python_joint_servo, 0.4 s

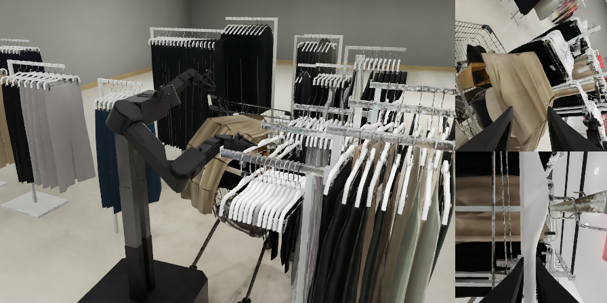R joints -58 15 75 -102 28 11 75, 524 23 1197, 100 8 -2, 2 0 100, 13. L joints 115 -135 -75 85 120 5 -79, 67 691 1311, 91 -1 -42, 33 -58 74, 39. Camera 971 -1613 1793, -31 89 -34, 94 33 0
right.servo_j([-1.015, 0.270, 1.310, -1.779, 0.497, 0.189, 1.301])
right.gripper.move(0.013)
left.servo_j([2.007, -2.358, -1.308, 1.481, 2.101, 0.087, -1.372])
left.gripper.move(0.039)

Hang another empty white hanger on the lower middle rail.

right.servo_j([-1.009, 0.239, 1.262, -1.681, 0.534, 0.194, 1.276])
right.gripper.move(0.000)
left.gripper.move(0.040)
